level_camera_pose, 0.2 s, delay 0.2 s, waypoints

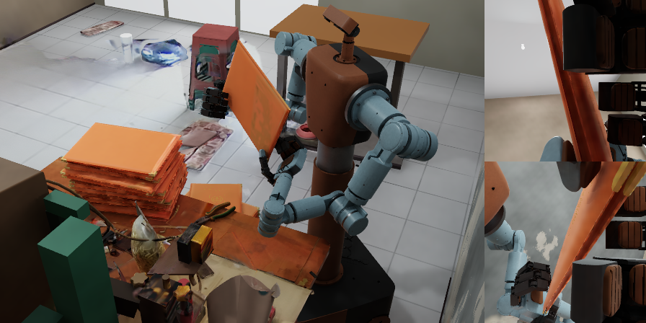R -46 875 1694, 81 -24 -53, 56 8 82, 23, tips -71 -76 105, -74 -111 111, -48 -114 105, -14 -82 62, 5 -92 53. L 79 950 1489, -77 -57 28, 52 -32 79, 25, tips -67 75 105, -72 115 108, -45 113 101, -12 81 59, 8 92 53. Camera 1221, 0 56 83, 100 0 0
R488719673581476447556508582023t500500500i500500500m500500500r500500500l500500500 L520738622423443528552468579025t500500500i500500500m500500500r500500500l500500500

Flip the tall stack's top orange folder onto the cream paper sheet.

R488721666577462450546480586000t500501501m501502499l500500499 L527740620407465514534439572000i500499499m501498499
